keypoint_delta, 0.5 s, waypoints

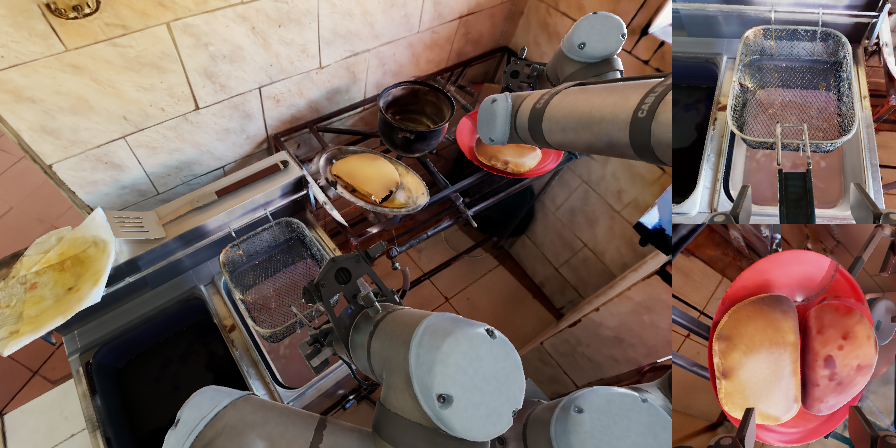R 449 554 674, 20 87 45, 36 -49 79, 66. L -2 523 190, -31 85 43, 80 -2 60, 70. Camera 1562, 0 82 57, 100 0 0

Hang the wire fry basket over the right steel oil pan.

R500500500498502496502498503 L501497500498499499498499499
